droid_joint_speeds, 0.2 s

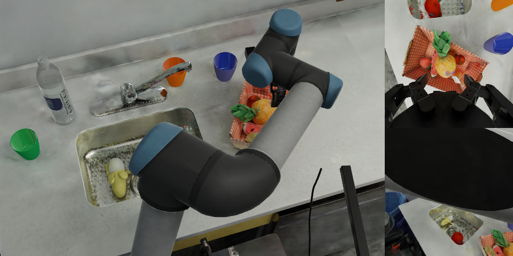R joints -228 -67 83 -107 -90 -131, 530 -390 173, 0 0 -100, 99 -12 0, 85. Camera -198 55 1356, 49 -14 -86, -28 -96 0

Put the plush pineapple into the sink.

[0.00, 0.02, 0.08, -0.10, 0.00, 0.00, 0.00]
